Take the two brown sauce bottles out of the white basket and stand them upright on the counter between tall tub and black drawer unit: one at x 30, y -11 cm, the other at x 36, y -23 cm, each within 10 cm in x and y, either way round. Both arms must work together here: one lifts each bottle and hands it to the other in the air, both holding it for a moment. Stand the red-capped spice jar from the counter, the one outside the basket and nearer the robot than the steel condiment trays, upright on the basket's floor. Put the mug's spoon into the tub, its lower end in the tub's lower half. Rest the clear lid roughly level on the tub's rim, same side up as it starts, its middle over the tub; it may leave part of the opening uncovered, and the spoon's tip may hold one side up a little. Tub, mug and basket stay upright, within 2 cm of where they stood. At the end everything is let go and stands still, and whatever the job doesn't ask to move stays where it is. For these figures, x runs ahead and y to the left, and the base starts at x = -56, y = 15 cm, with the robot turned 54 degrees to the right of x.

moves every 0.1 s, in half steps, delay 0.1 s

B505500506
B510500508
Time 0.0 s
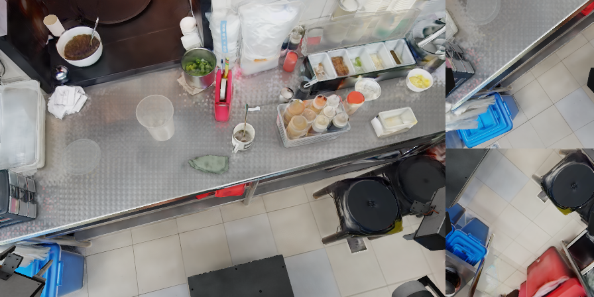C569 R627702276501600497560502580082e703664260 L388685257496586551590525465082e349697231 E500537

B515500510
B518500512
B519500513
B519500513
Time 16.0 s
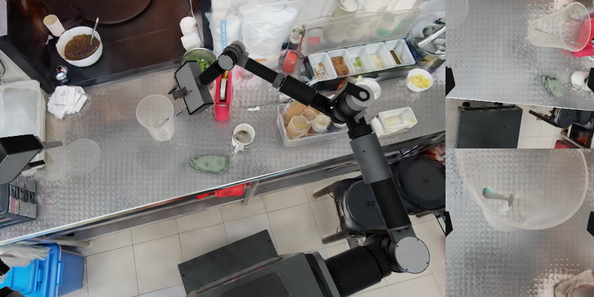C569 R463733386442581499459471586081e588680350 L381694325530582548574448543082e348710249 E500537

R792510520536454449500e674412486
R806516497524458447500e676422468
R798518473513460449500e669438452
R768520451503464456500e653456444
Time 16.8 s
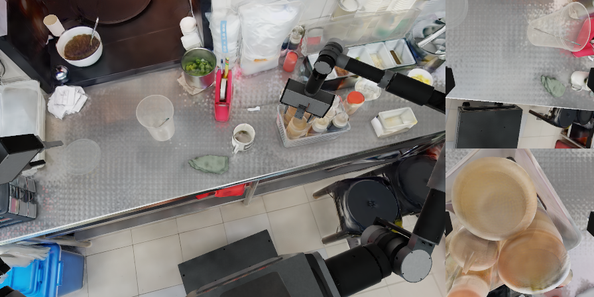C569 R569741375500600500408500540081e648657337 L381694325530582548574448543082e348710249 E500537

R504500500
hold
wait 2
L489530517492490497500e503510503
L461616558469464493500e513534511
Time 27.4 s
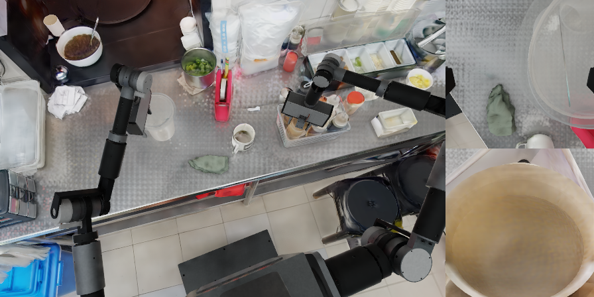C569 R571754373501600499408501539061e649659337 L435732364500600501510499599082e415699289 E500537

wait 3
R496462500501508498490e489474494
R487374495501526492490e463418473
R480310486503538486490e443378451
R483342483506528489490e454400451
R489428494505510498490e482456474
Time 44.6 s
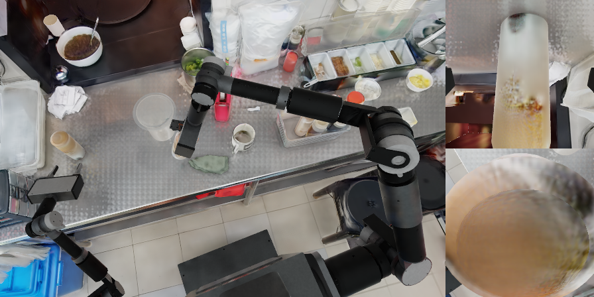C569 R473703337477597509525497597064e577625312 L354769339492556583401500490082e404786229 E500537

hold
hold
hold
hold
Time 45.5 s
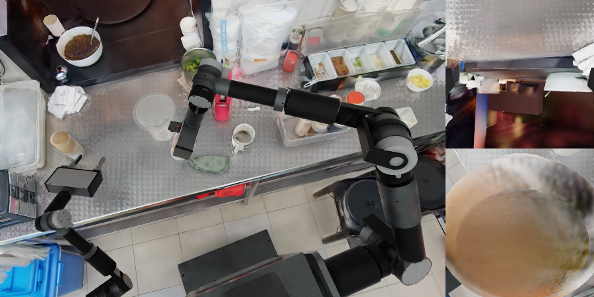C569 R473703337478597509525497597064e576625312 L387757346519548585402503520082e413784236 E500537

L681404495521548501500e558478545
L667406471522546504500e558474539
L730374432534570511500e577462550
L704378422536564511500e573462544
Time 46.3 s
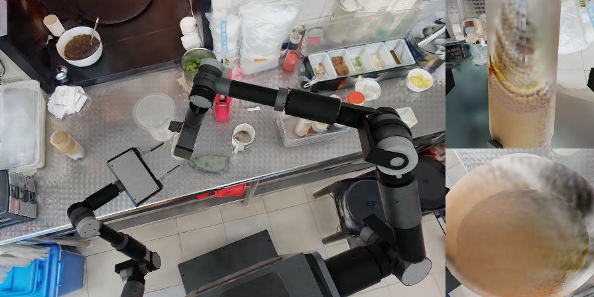C569 R473703337478597509526497597064e576625312 L460718332573527563441478578082e438773253 E500537

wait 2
L521504518e511500498
L563510553e533498497
L573512555e537496497
L538508523e520498499
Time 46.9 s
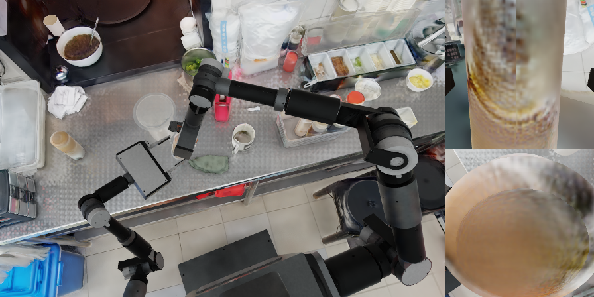C569 R473703337478597509526497597064e576625312 L467719339573527563441478578082e441773253 E500537

L509502503
hold
hold
hold
L500500500500500500460
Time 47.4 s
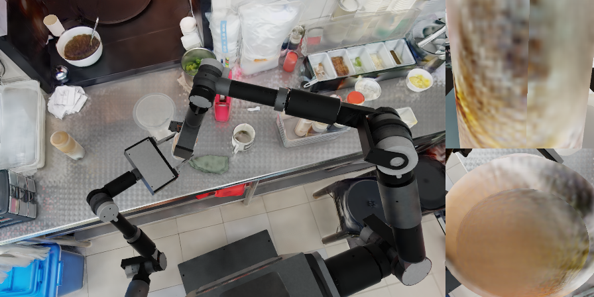C569 R473703337478597509526497597064e576625312 L471720341573527562441478578082e443773253 E500537

L500500500500500500460
L500500500500500500460
L500500500500500500460
L500500500500500500460
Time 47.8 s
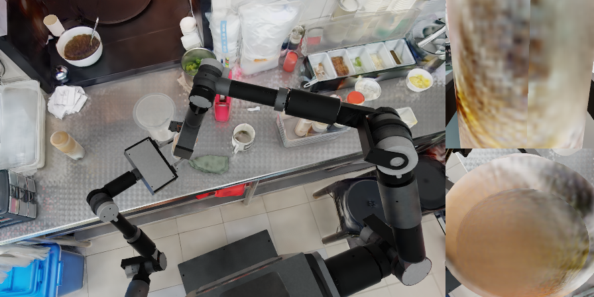C569 R473703337478597509526497597064e576625312 L471720341573527562441478578060e443773253 E500537

hold
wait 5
R499500502500500500519
R500500500500500500519
R500500500500500500510
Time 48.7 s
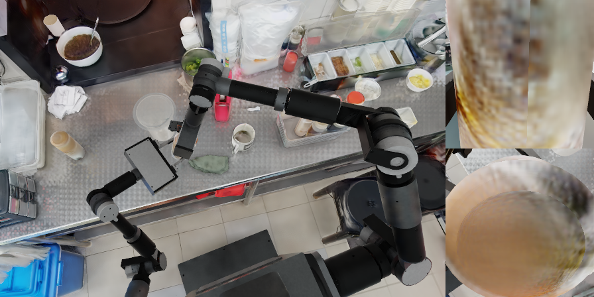C569 R473703337478597509526497597078e576625312 L470720341573527562442479578060e443773253 E500537

hold
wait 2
R503488499
R505476498
R505472498
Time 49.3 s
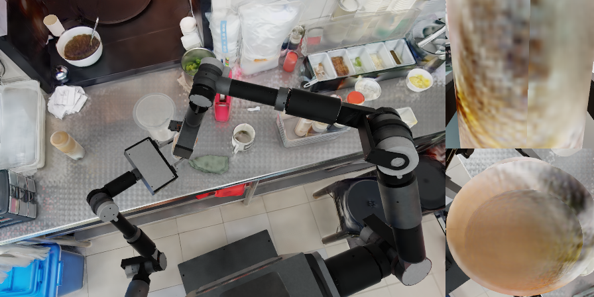C569 R473701337477597509526497597083e576625312 L470720341573527562441479578060e443773253 E500537

R505474498e512504513
R507474498e512506515
R503472497
R505472498
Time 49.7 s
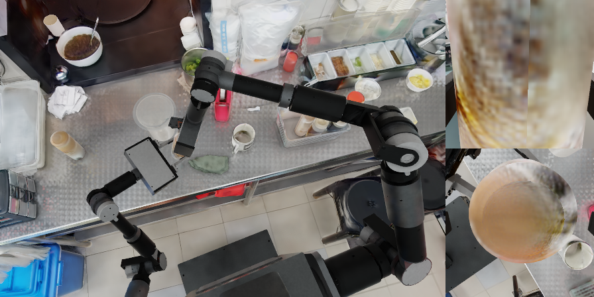C569 R474696337477597509526497597083e578625313 L470720341573527562441479578060e443773253 E500537

R505480498
R502492501
hold
hold
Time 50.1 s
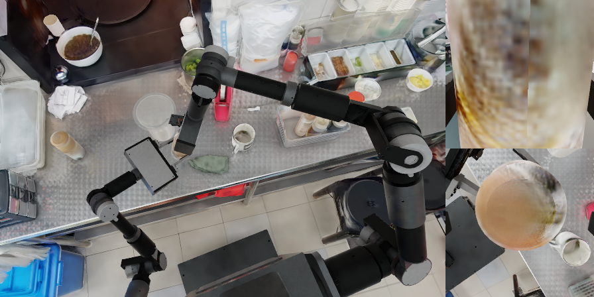C569 R475692336477597510526497597083e579624312 L470720341573527562441479578060e443773253 E500537

hold
L490500503501498498490e501502498
L461498513502492494490e501502498
L420500526505484491490e501500498
L383506533507478488490e501502496
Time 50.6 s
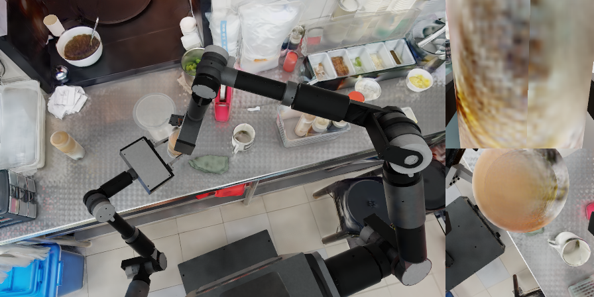C569 R475692337477597510526497597083e579624312 L464720343571524566438479575060e443773252 E500537

L349516533506472483490e500502496
L324530526504464482490e498502493
L302550516503460482490e498504493
L293570500502458484490e496504492
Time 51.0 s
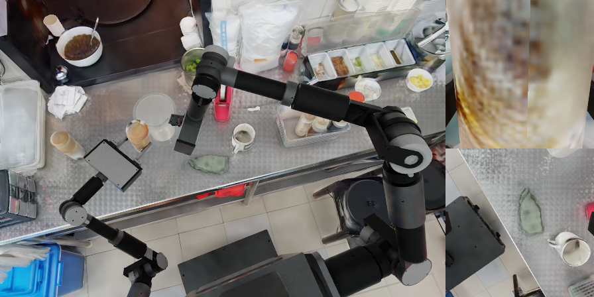C569 R475692337477597510526497597083e579624312 L430724350556513582420484557060e443773251 E500537

L289590481499456485490e495506490
L296606463497456486490e495506490
L313616447496456488490e495506490
L335620434493460489490e495508490
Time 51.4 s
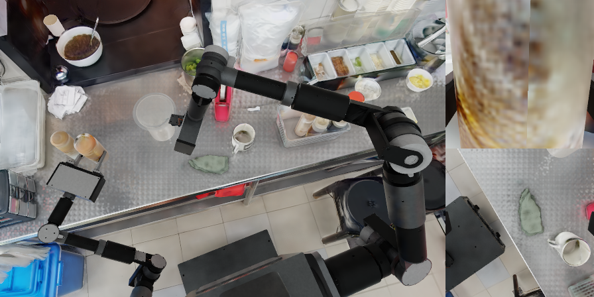C569 R475692337477597510526497597083e579624312 L384744344527509596404493527060e442774250 E500537

L365614428491466490490e493506491
L395598433492472493490e495506492
L426574447493480495490e496506494
L459544468497488497490e497502497
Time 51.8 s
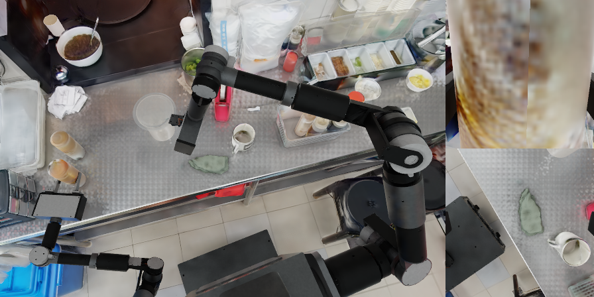C569 R475692337477597510526497597083e579624312 L357767330503514599400500504060e441776248 E500537

L487516489e501500498
hold
hold
hold
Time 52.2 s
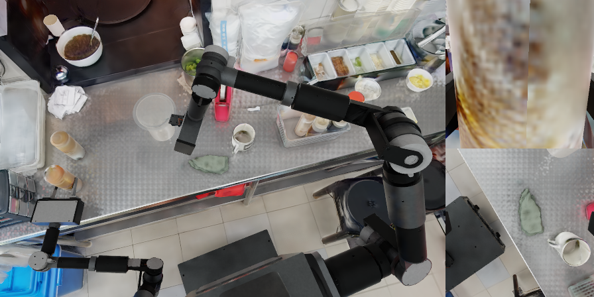C569 R475692337477597510526497597083e579624312 L354771327500514599400500500060e440776247 E500537

hold
L500500500500500500523
L500500500500500500523
L500500500500500500512
hold
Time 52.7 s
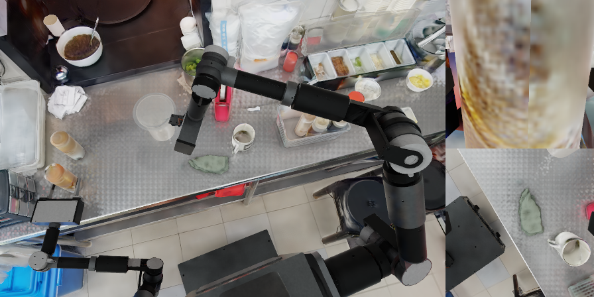C569 R475692337477597510526497597083e579624312 L354771328500514599400500500083e440776247 E500537

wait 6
L497494463e495508490
L497484394e488522470
L498484384e487526465
L497494444e494514481
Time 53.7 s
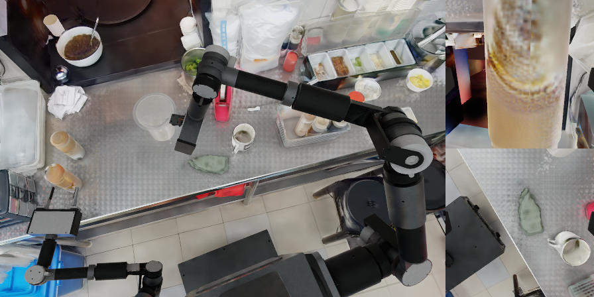C569 R475692337477597510526497596083e579624312 L354768315501514599400500501083e439778245 E500537

L498500489
hold
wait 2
R513500522499506502500e512502509
R550502585496524505500e541506528
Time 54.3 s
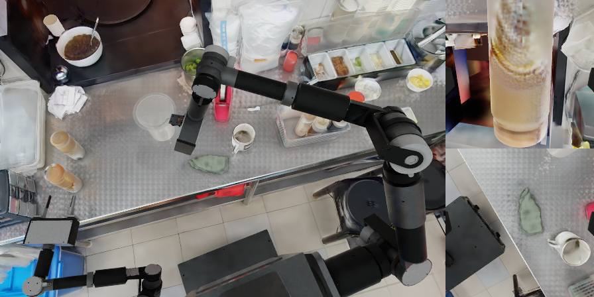C569 R476692337477597510526497596083e581625313 L354767310500514599400500500083e439780242 E500537

R605512660493548506500e578512548
R669532718491570507500e612524565
R731562744487584506500e643538570
R649544643490550503500e587526541
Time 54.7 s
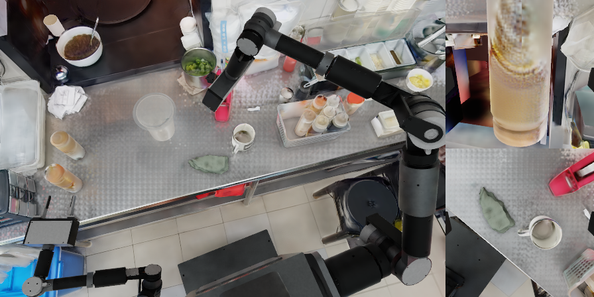C569 R503697374477596514563504578083e598628323 L353767310500514599400500500083e439780242 E500537

R681568632489556502500e596534534
R799624672483588500500e651556541
R717592611488558498500e605542526
R718604567486556497500e599544514
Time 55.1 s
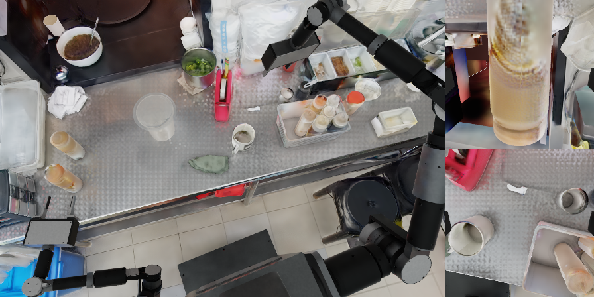C569 R551715407485598515593509537083e623637331 L354767310500514599400500500083e439780242 E500537

R819658564479582494500e640566507
R717610532485552494500e590548504
R689602496487544495500e579542493
R744634475482560491500e599554485
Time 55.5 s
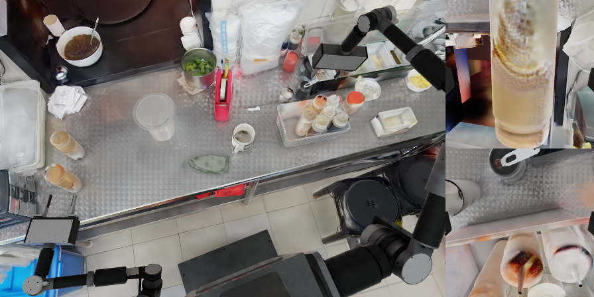C569 R600739416493599509599507493082e645647332 L354767311500514599400500500083e439780243 E500537

R727628457481554489500e587552483
R630576466489530496500e552532487
R546528485496510499500e519512494
R508504496
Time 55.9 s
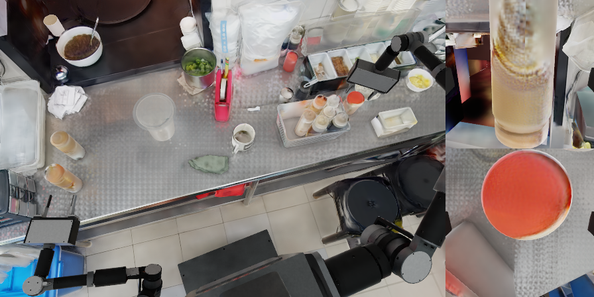C569 R637760409500600500593499463082e659655330 L354768311500514599400500500083e439780242 E500537

hold
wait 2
R501524503e499510508
R502566507e497530520
R503572503e497532520
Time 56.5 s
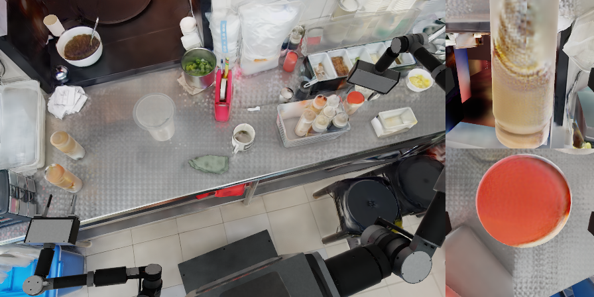C569 R637764410500600500593500462082e659656330 L354768311500514599400500500083e439780243 E500537

R503538499e498516510
R501508498
hold
hold
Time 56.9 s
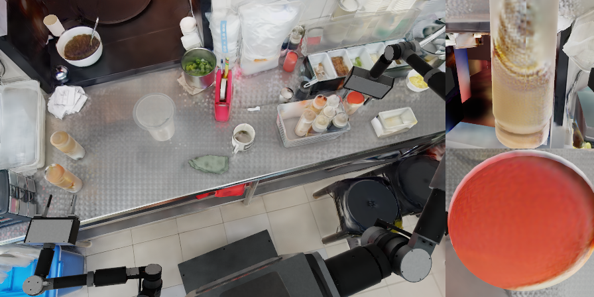C569 R638771410501600499593499462082e659660333 L354768311500514599400500500083e439780243 E500537

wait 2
R500500500500500500460
R500500500500500500460
R500500500500500500460
R500500500500500500460
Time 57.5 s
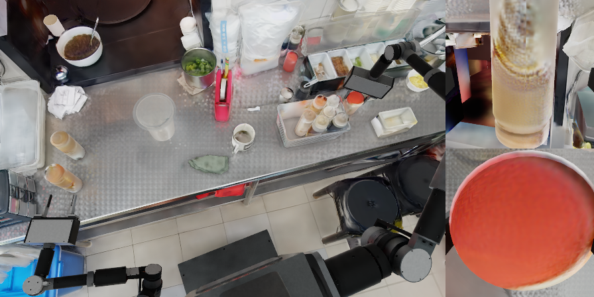C569 R638771410501600499593499462065e659660332 L354768311500514599400500500083e439780243 E500537

R500500500500500500460
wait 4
R489466517504494501490e496490499
R458380555515476501490e484466490
R429284583527460501490e474438478
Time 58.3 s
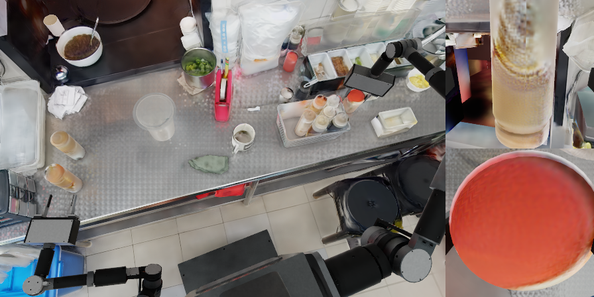C569 R636765413500600502594500467065e658657331 L354768311500514599400500500083e439780243 E500537

R419230577533454502490e469422467
R431244547530458500490e473428464
R454324521521472501490e480452473
R480430508508490501490e492480488
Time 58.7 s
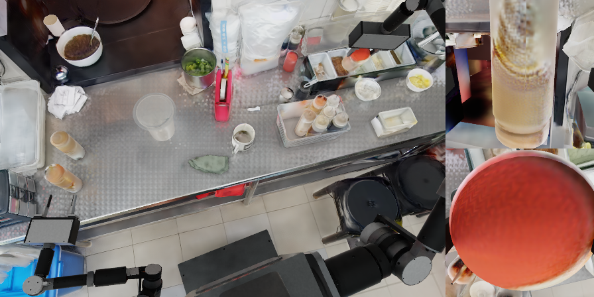C569 R621714426496597522600505499065e653645326 L354768311500514599400500500083e439780243 E500537

R497488501
hold
hold
hold
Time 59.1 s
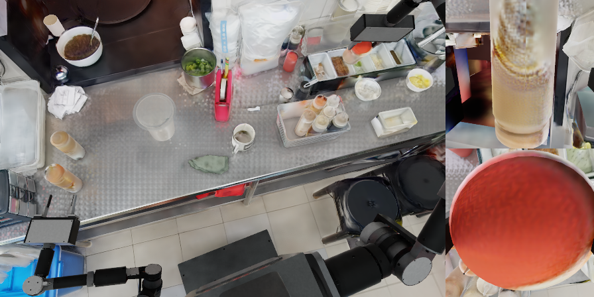C569 R620709426495597524600505501065e651642325 L354768311500514599400500500083e439780243 E500537

R461504485497488497490e489494502
R371520446488452491490e458486515
R288538392480416486490e426480522
R267550352476402483490e410480524
R305546347476408483490e413486521
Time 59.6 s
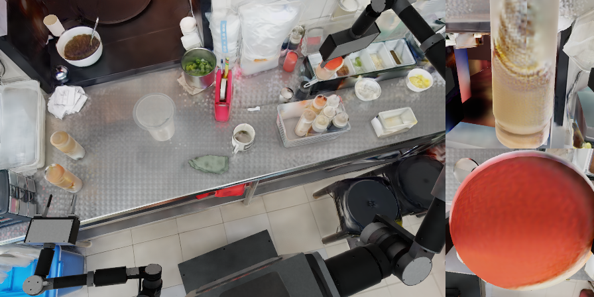C569 R589715410495599511590500544065e642640328 L354768311500514599400500500083e439780243 E500537

R383532391483440487490e439492514
R456514456495478496490e477496504
R494502493
hold
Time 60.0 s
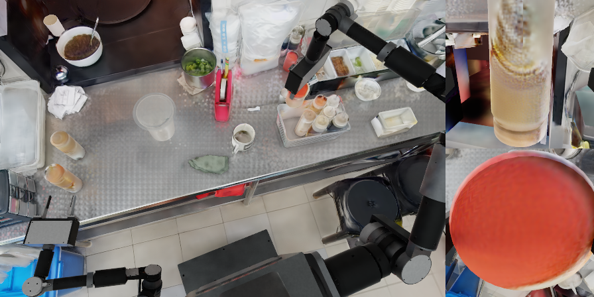C569 R566721391501600499567500574065e630639332 L354768310500514599400500500083e439780242 E500537

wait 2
R502526501e504516512
R506590502497500497490e518556537
R510656497493498495490e531602561
R511690489e545632562
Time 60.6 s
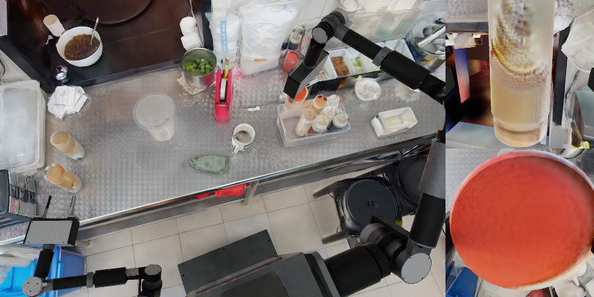C569 R567734392502600499567499574065e633646336 L354768310500514599400500500083e439780242 E500537

R516686485499500502490e555636548
R513648483500502504490e552616528
R509590486500502504490e534574513
R503534493e514528503
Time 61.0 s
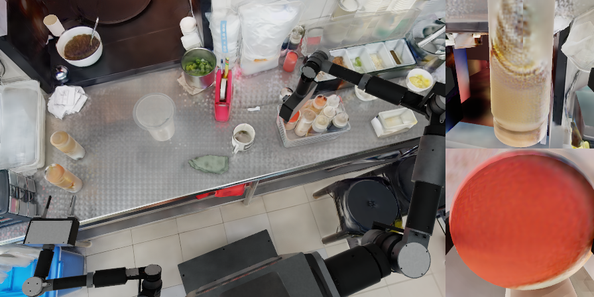C569 R570768389502600499567500574065e641670345 L354768310500514599400500500083e439780242 E500537

R501506498
hold
hold
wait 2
R500500500500500500514
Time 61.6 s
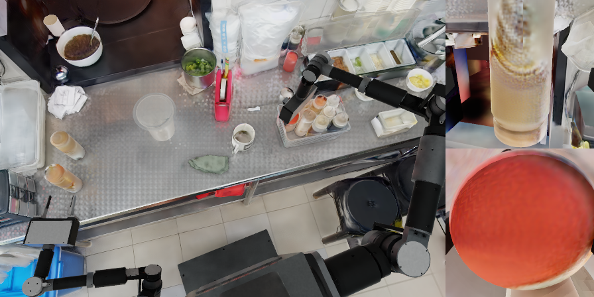C569 R570770389501600500568500574065e643673345 L354768310500514599400500500083e439780242 E500537

R500500500500500500507
hold
hold
hold
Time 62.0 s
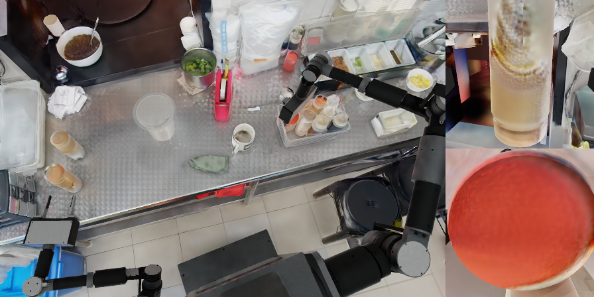C569 R570770389501600500568500574073e644673345 L354768310500514599400500500083e439780242 E500537

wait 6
R494424504500504511500e525480484
R491280501503510531500e573448448
R496250494507510537500e581446438
R500376496506504519500e542476467
